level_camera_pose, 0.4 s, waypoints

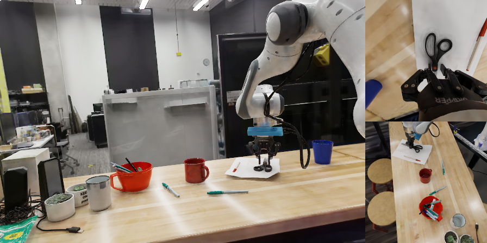R 346 333 1020, 0 100 1, -92 0 38, 32. Camera 354, -1 12 99, 100 7 0
R586583505500600501408500538032

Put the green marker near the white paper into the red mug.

R581568495496600504400496494032
